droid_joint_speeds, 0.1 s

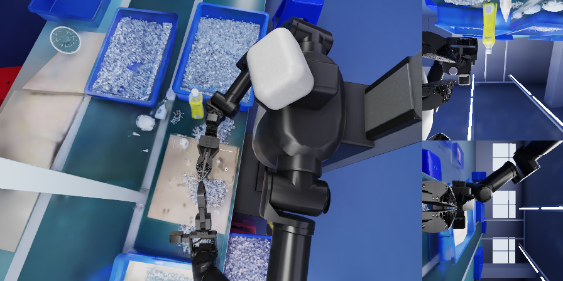R joints -21 -31 68 -104 -29 -15 26, 250 190 222, 1 99 10, 100 -1 -1, 2. L joints 3 81 -44 -97 112 36 -76, 248 218 216, 25 -94 24, 0 24 97, 28. Camera 192 299 1047, 6 -30 -95, -98 -19 0

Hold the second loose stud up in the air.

[0.00, 0.00, 0.00, 0.00, 0.00, 0.00, 0.00, 1.00, 0.00, 0.00, 0.00, -0.05, 0.03, -0.02, 0.05, 0.70]
